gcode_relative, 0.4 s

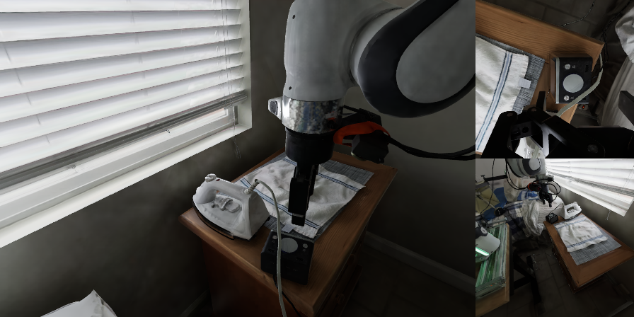R 467 207 173, 0 0 -100, -29 96 0, 87. Camera 317 550 482, 58 -65 -48, -76 -65 -5

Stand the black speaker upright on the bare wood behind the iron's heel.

M2
